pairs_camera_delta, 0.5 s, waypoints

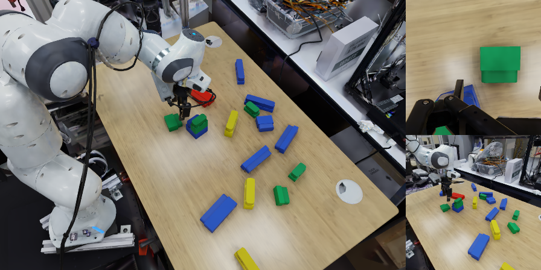R -98 -95 1099, -22 58 78, -36 -79 49, 88. Camera 978, 0 -53 -85

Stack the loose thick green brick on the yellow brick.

position x=+2 y=-12 z=+3 rotation rx=-0.6 ry=-2.9 rz=-1.3 grip=-1
